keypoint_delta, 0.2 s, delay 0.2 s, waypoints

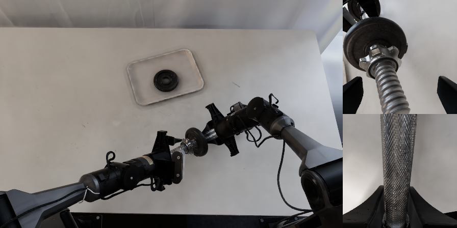R 107 830 292, -53 85 -1, 44 27 -86, 25. L 8 798 221, 57 72 40, -4 52 -86, 85. Camera 930, -1 91 41, 100 1 0

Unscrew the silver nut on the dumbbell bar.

R500500499511506480489493522 L498518493477493592559415481
